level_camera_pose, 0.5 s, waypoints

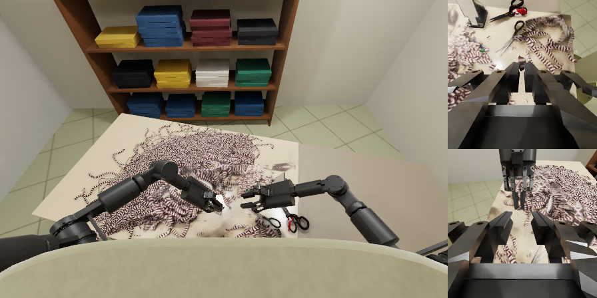R 74 755 344, -80 59 11, 14 0 99, 31. L -37 830 349, 60 80 -8, -13 0 -99, 8. Base. Camera 980, -1 77 64, 100 2 0
R518689336420559511514500599031 L491707337560580492487500401008 B500500500

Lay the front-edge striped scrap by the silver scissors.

R518689336420559511514500599032 L491707338560580492486500401003
